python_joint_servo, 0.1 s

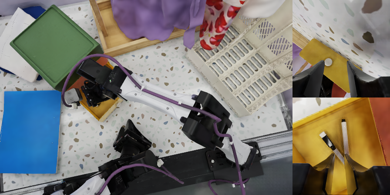R joints 50 134 112 -39 -20 -49, 325 138 41, 2 56 -83, 97 20 15, 21. L joints -76 85 33 -10 -33 73, 184 61 43, 62 -25 -74, -43 69 -59, 43. Camera 147 -4 758, 18 -3 -98, -21 -98 0
right.servo_j([0.872, 2.337, 1.946, -0.689, -0.346, -0.862])
right.gripper.move(0.021)
left.servo_j([-1.328, 1.484, 0.580, -0.181, -0.575, 1.275])
left.gripper.move(0.043)

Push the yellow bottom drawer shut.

right.servo_j([0.873, 2.293, 2.070, -0.839, -0.341, -0.855])
